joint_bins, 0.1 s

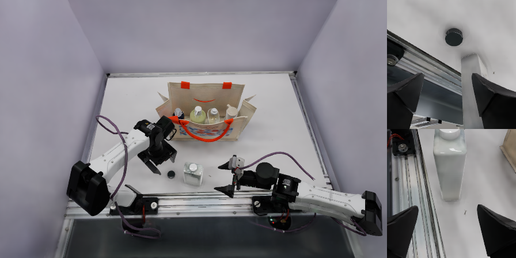R joints 66 27 9 5 -9 -3, 84 -52 132, 24 94 -25, 97 -24 0, 85. L joints -34 75 57 -73 -1 -80, 144 170 114, -2 1 -100, 71 -70 -2, 70. Camera -167 50 963, 50 0 -87, -1 -100 0

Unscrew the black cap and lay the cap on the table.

128 128 128 128 128 128 254 128 128 128 128 128 128 209
